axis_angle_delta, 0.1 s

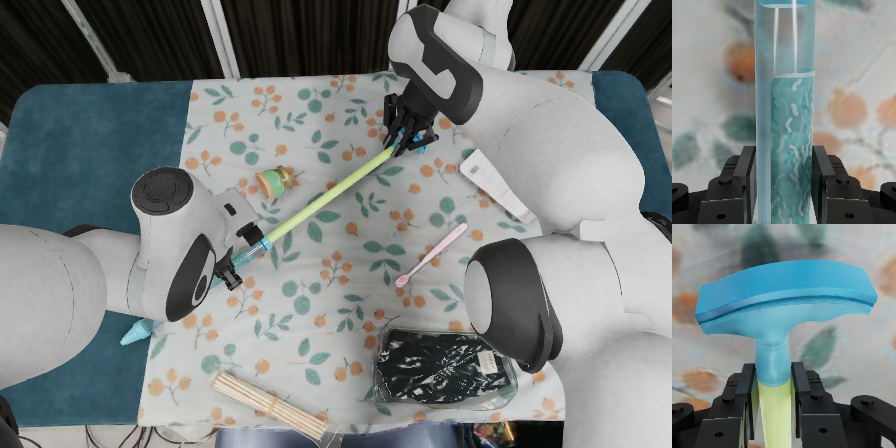R 700 -114 46, -28 34 -90, -78 -63 0, 17. L 446 200 43, 0 0 -100, -78 -63 0, 25. Camera 211 0 863, 37 0 -93, 1 -100 0

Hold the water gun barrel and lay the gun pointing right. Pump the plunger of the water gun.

right position: -0.3 0.0 4.9; rotation: -0.16 0.98 -0.09 0.3; gripper: 0.0
left position: -0.2 0.0 5.0; rotation: -0.65 0.61 0.45 0.3; gripper: 0.0
